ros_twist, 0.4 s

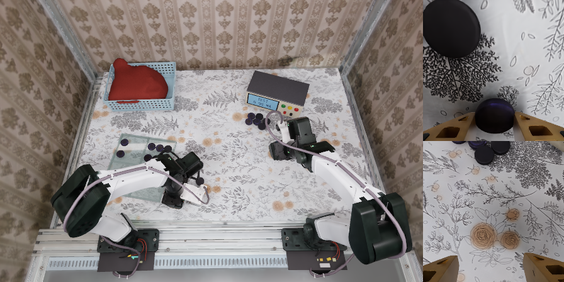R 298 -226 90, 54 14 -83, 26 -96 0, 50. L 137 145 21, -3 3 -100, -98 19 4, 28. Camera -156 -6 944, 49 3 -87, 0 -100 -4

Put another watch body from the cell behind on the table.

right_twist: {linear: {x: 0.000, y: 0.000, z: 0.000}, angular: {x: 0.00, y: 0.00, z: 0.00}}
right_gripper: {position: 0.050}
left_twist: {linear: {x: 0.001, y: 0.000, z: 0.016}, angular: {x: -0.01, y: -0.01, z: 0.01}}
left_gripper: {position: 0.040}
